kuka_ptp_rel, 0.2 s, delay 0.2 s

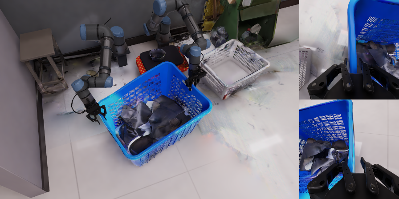R joints -111 -138 -58 -49 114 -26, 820 -570 361, 51 24 -83, 22 -97 -14, 45. L joints -85 -123 -81 -47 83 -11, 783 132 349, 34 -9 -94, 21 -96 17, 44. Camera 1612 -508 1650, -54 19 -82, 35 94 -1

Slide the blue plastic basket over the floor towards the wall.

R: PTP_REL {A1 -0.08, A2 -0.12, A3 0.41, A4 -0.31, A5 0.03, A6 -0.08}
R: GRIP(44.9)
L: PTP_REL {A1 -0.09, A2 -0.06, A3 0.18, A4 -0.10, A5 0.01, A6 -0.07}
L: GRIP(44.6)
